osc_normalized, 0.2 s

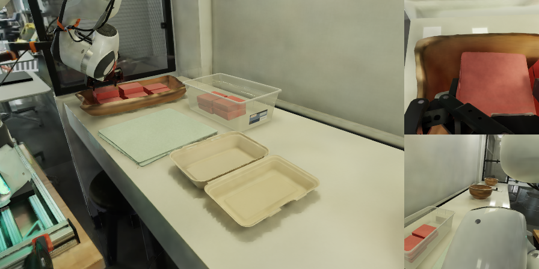R 459 458 82, 12 68 -73, 99 -16 1, 88. Camera 25 -689 409, 58 68 -45, 75 -66 -5

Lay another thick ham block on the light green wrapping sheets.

[0.003, 0.001, 0.000, 0.001, 0.004, 0.002, -1.00]
